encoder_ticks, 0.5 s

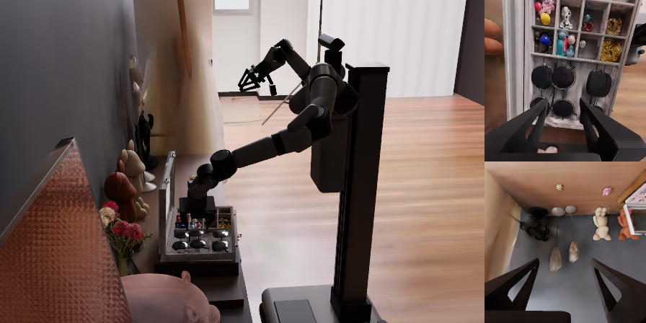R joints 46 72 123 -141 12 -67 -76, 280 -253 399, 78 0 -62, 2 100 2, 89. L joints -45 61 -46 -74 2 -4 -71, 476 374 112, 3 -27 -96, -100 -6 -1, 54. Camera 482 1800 838, -9 -93 -34, -100 10 0
2576,2863,3447,445,2190,1287,1181,89,1532,2746,1528,1201,2070,2007,1238,54

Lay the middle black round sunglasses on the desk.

2576,2863,3447,445,2190,1287,1181,89,1535,2743,1538,1219,2062,1989,1232,56
